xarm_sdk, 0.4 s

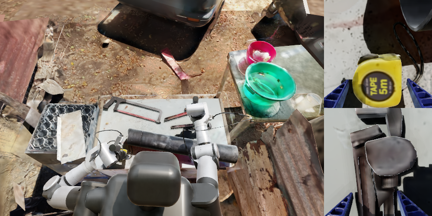R 485 -281 17, 4 -21 -98, -99 -14 -1, 61. L 261 231 31, 25 -6 -97, -23 -97 0, 81. Camera 23 -49 1208, 45 1 -89, 3 -100 0
right.set_servo_cartesian([485.0, -280.5, 17.4, -179.7, -12.1, -81.8])
right.set_gripper_position(500)
left.set_servo_cartesian([261.1, 231.4, 30.8, 179.9, -15.0, -13.0])
left.set_gripper_position(666)

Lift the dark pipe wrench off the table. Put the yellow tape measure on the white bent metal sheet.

right.set_servo_cartesian([484.2, -279.7, 15.9, -179.9, -12.1, -81.5])
right.set_gripper_position(499)
left.set_servo_cartesian([261.0, 231.5, 30.7, 180.0, -14.9, -13.1])
left.set_gripper_position(662)
